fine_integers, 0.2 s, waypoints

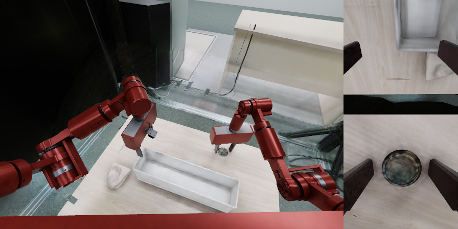R 503 -255 14, 1 0 -100, 6 -100 0, 65. L 462 103 146, 0 0 -100, -93 37 0, 94. Base. Camera 111 3 727, 66 -1 -75, -1 -100 0
50349,-25532,1429,-31368,-970,-114,6520,46212,10278,14569,-17637,25956,-40,9373,0,0,0

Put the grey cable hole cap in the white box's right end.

50372,-25529,1224,-31366,-980,-141,6373,46213,10267,14567,-17635,25956,-38,9399,-3,3,0
